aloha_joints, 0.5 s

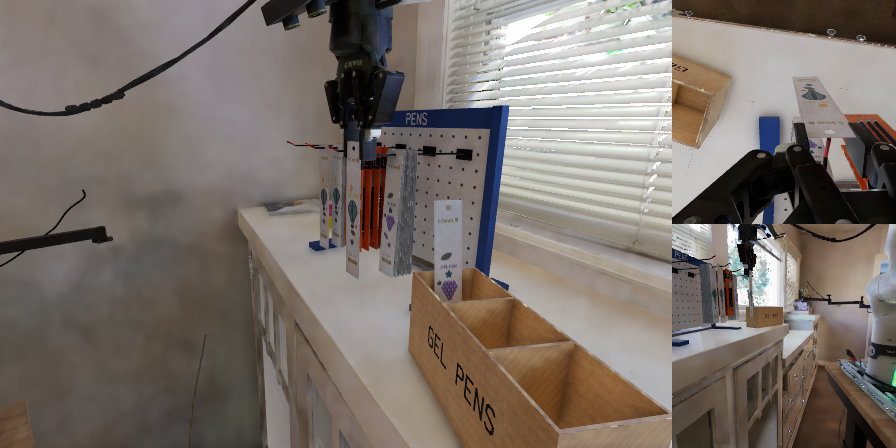R joints -2 -7 -11 -108 -2 102 0, 512 -133 237, 0 -1 -100, 22 98 -1, 33. Camera 163 -463 272, 66 70 -27, 73 -68 0
[-0.041, -0.125, -0.191, -1.883, -0.042, 1.776, 0.006, 0.37]

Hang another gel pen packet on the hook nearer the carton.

[-0.041, -0.097, -0.192, -1.853, -0.036, 1.772, 0.004, 0.22]
